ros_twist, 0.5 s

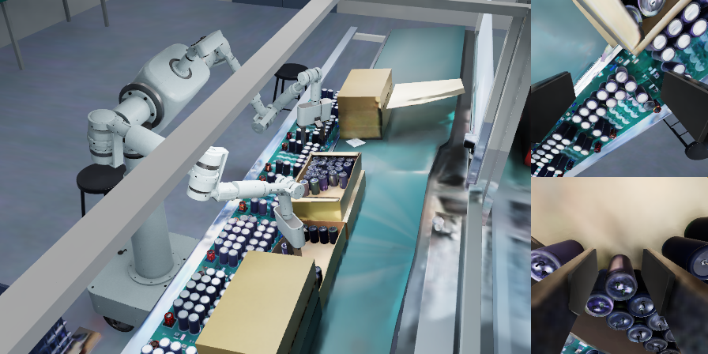R 567 -188 94, 18 1 -98, 69 -71 12, 45. L 456 409 226, 0 0 -100, -69 -72 0, 88. Camera 928 -1468 1339, -29 77 -56, 94 35 0

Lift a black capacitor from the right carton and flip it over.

right_twist: {linear: {x: -0.012, y: -0.015, z: -0.015}, angular: {x: 0.01, y: 0.00, z: 0.01}}
right_gripper: {position: 0.022}
left_twist: {linear: {x: 0.001, y: 0.001, z: 0.001}, angular: {x: 0.00, y: 0.00, z: 0.00}}
left_gripper: {position: 0.088}
